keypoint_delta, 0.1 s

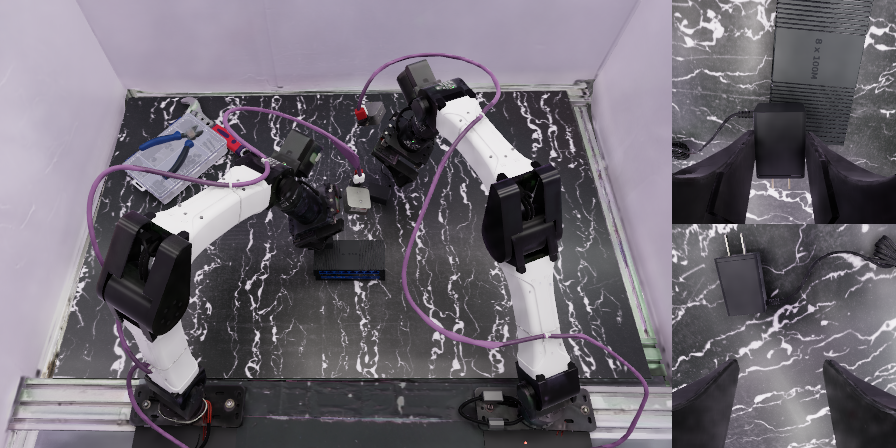R 119 873 629, -36 92 17, 43 0 90, 61. L -52 870 472, 52 85 3, 8 -2 -100, 34. Camera 959, -2 87 50, 100 3 0

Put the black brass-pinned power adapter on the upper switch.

R500502500502500502498501494 L505485489505495531513493463
